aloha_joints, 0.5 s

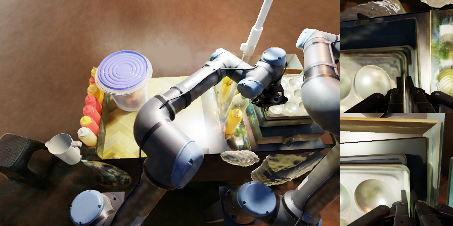R joints -118 -117 -76 -79 96 -28, 535 -706 191, 0 10 -99, -1 -99 -10, 7. L joints -140 -135 -50 -77 76 -230, 383 -455 191, -11 -25 -96, 2 97 -25, 8. Camera -85 -7 984, 51 0 -86, -5 -100 -2
[-2.438, -2.362, -0.875, -1.351, 1.325, -4.008, 0.09, -2.055, -2.040, -1.330, -1.385, 1.668, -0.488, 0.08]

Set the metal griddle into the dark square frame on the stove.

[-2.438, -2.369, -0.912, -1.307, 1.325, -4.008, 0.00, -2.056, -2.052, -1.363, -1.336, 1.668, -0.490, 0.00]
